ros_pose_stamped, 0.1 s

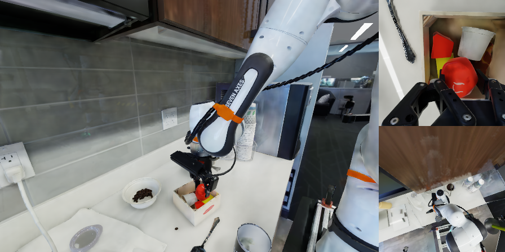R 417 101 64, -2 1 -100, 99 -10 -2, 46. Camera 108 477 485, 67 -68 -30, -71 -70 -2
pose: {position: {x: 0.4174, y: 0.1008, z: 0.0642}, orientation: {x: -0.741, y: -0.671, z: 0.004, w: 0.013}}
gripper: {position: 0.0461}

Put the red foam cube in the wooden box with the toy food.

pose: {position: {x: 0.4256, y: 0.0999, z: 0.0645}, orientation: {x: -0.747, y: -0.665, z: 0.000, w: -0.001}}
gripper: {position: 0.0065}
